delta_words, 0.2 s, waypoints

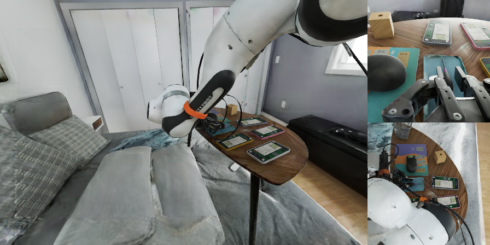R 159 300 594, 87 37 32, 35 0 -94, 25. Camera 327, -2 42 91, 100 5 0

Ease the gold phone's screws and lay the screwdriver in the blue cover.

R up 1 near 1 tipaway 0 open 9
